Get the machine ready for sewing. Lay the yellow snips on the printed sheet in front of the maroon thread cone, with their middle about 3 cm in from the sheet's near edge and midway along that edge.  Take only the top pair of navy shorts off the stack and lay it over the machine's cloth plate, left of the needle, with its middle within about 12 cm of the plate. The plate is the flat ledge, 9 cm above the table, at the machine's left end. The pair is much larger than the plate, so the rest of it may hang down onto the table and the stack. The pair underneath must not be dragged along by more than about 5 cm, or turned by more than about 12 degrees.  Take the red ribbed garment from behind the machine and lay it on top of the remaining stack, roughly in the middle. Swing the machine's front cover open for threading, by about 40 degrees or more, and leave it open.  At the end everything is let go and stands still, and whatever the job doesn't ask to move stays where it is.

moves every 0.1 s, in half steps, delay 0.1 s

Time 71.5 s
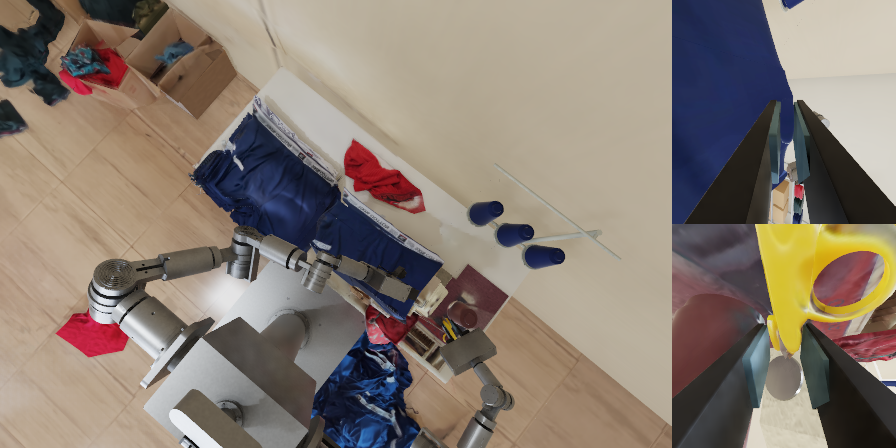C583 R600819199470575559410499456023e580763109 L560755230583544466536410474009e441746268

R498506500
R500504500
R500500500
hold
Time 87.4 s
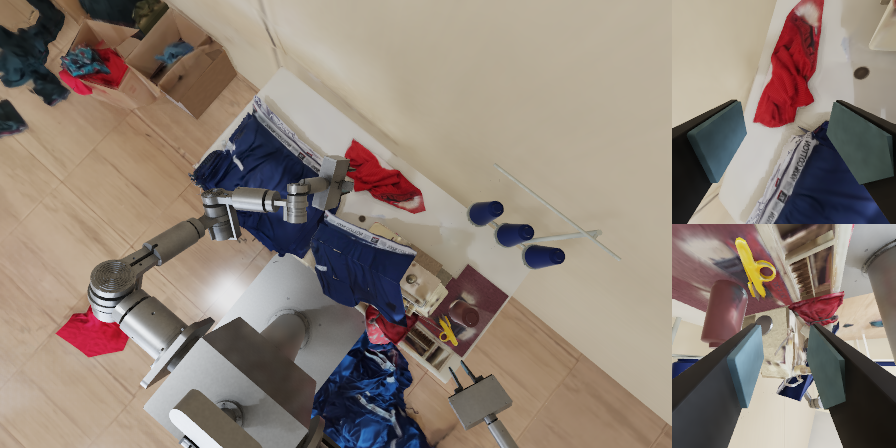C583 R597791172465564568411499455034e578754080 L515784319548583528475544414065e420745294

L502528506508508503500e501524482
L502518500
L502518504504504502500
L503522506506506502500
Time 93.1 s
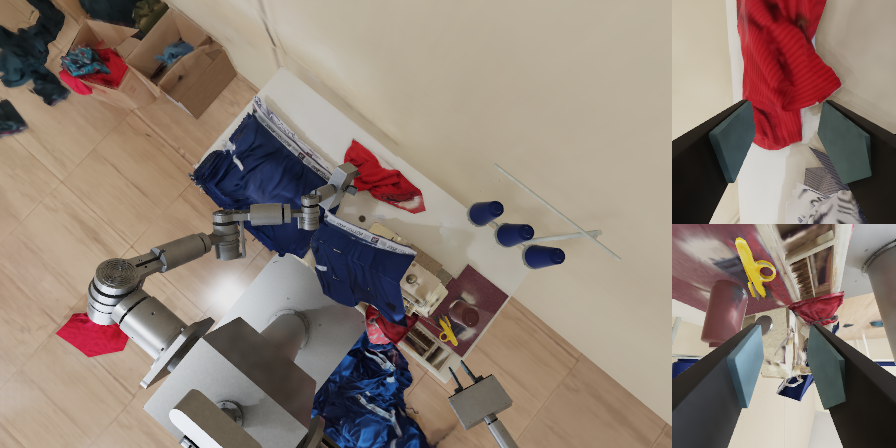C583 R597791172465564568411499455034e578754080 L520816327547578541458561433050e424756282

L500506500500498500500
L500506500
L502504500
hold
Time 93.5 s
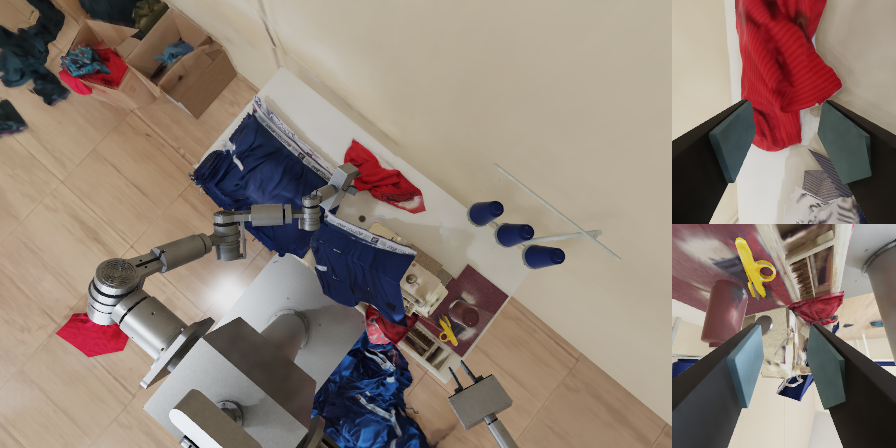C583 R597791172465564568411499455034e578754080 L520817327547578541458561433050e424756281

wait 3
L500502500
L500504500
L500504500
hold
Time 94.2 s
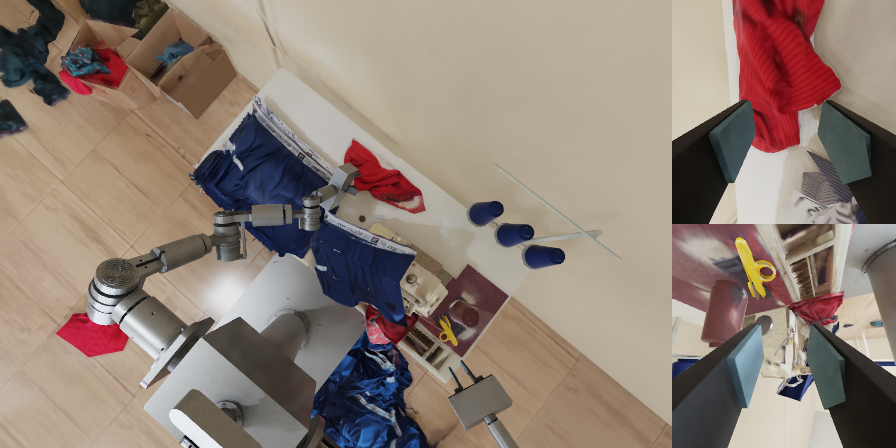C583 R597791172465564568411499455034e578754080 L520817327547578541458561433050e425756281

L500504500
L500506500
L500506500
L500504500
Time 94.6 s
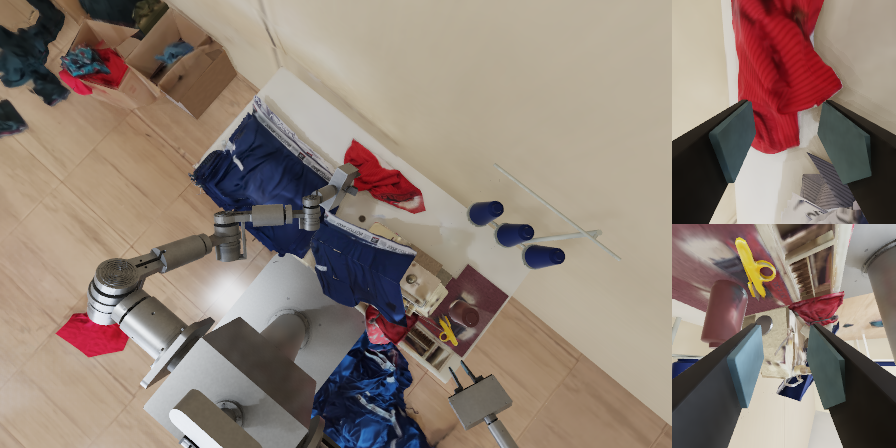C583 R597791172465564568411499455034e578754080 L520818327547578541458561433050e425756281

L500506500
L502506500
hold
L500502500
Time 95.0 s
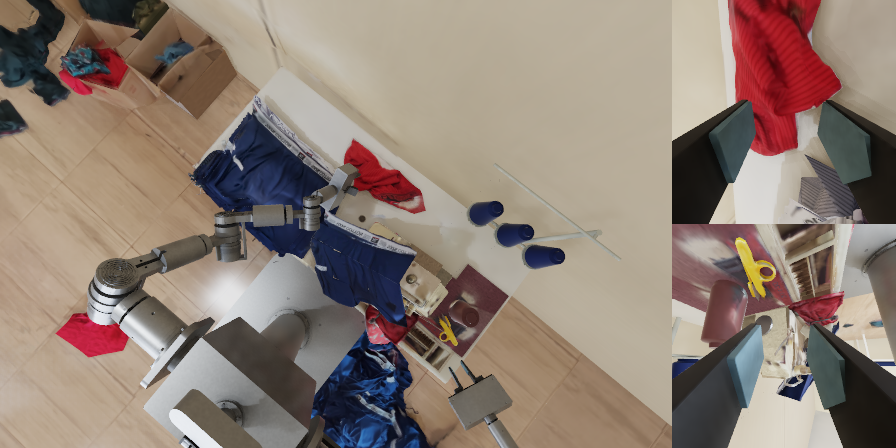C583 R597791172465564568411499455034e578754080 L521819327547578541458561433050e425756281

L500504500
L500506500
L500506500
L500506500
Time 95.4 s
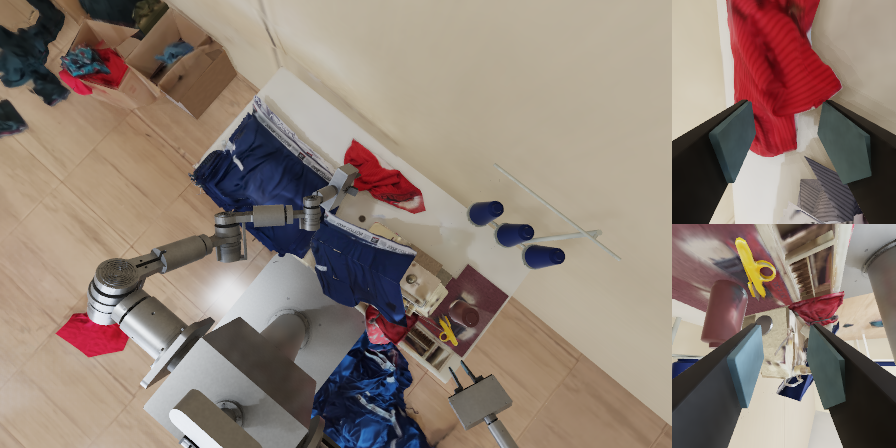C583 R597791172465564568411499455034e578754080 L521820327547578541458561433050e425756280

L500506502
hold
L500504500
L500500500
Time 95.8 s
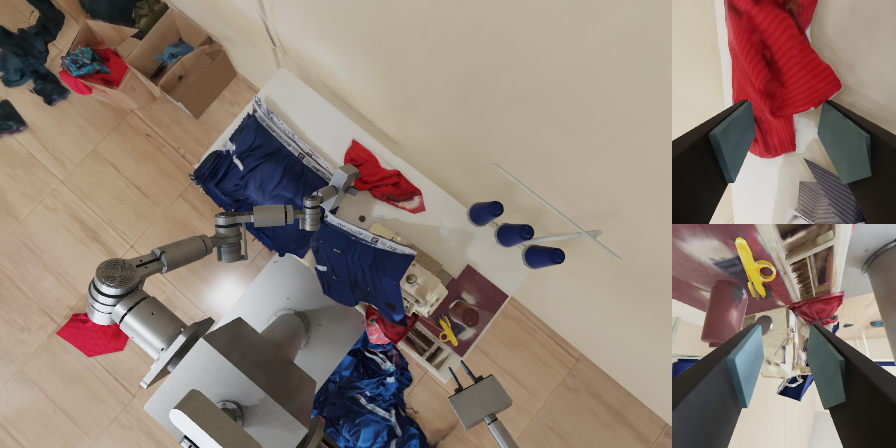C583 R597791172465564568411499455034e578754080 L521821328547578541458561433050e426756280

L500500500
hold
hold
L500504502500500500489
L502506502500500500489
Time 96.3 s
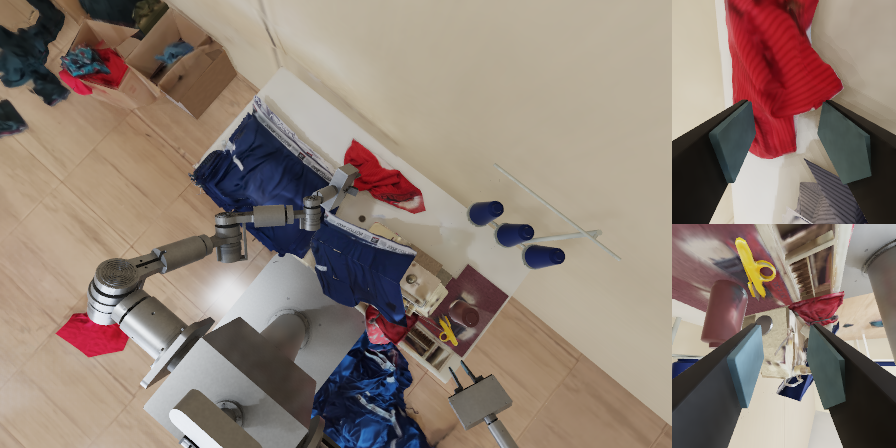C583 R597791172465564568411499455034e578754080 L521821328547578541458561433044e426756280

L502506502500498500495
L502504502
L502504502500500500490
L502504502500500500490
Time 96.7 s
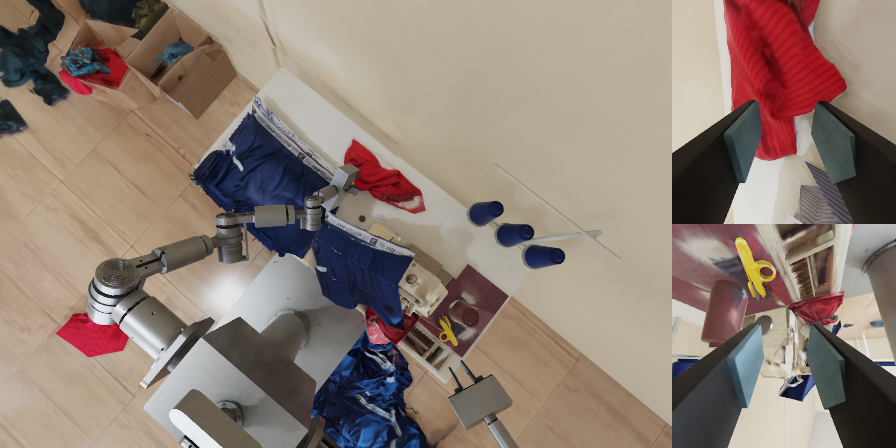C583 R597791172465564568411499455034e578754080 L521821328547578542459561433037e427755280

L500504502500500500495
L500504502
L500506502498500500489
L500506500498500500489
